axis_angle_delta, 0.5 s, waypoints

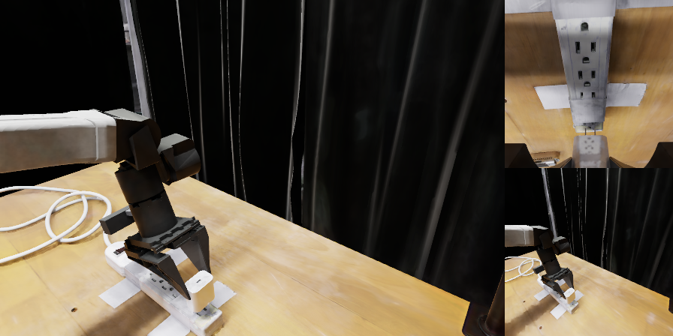R 514 -127 86, 4 -36 -93, 100 -2 5, 38. Camera 278 -422 456, 70 56 -43, 63 -78 1

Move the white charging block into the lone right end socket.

position: -0.4 0.1 -2.4; rotation: -0.02 1.00 0.01 2.8; gripper: 0.0
